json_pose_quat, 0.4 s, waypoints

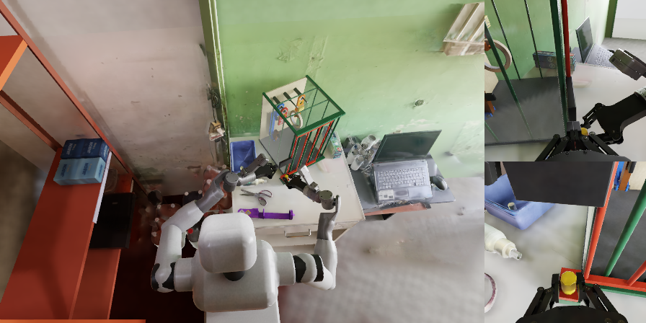R 486 -269 53, 71 56 -42, 62 -79 0, 21. L 483 -206 173, 41 -87 -26, -90 -43 0, 0. Camera -133 -25 1241, 52 -1 -85, -5 -100 -1
{"right": {"position": [0.486, -0.269, 0.053], "rotation": [0.176, -0.797, -0.275, -0.508], "gripper": 0.021}, "left": {"position": [0.483, -0.206, 0.173], "rotation": [0.326, 0.671, -0.423, 0.514], "gripper": 0.000}}

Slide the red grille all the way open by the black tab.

{"right": {"position": [0.486, -0.270, 0.053], "rotation": [0.176, -0.798, -0.273, -0.508], "gripper": 0.000}, "left": {"position": [0.484, -0.205, 0.173], "rotation": [0.325, 0.671, -0.421, 0.516]}}
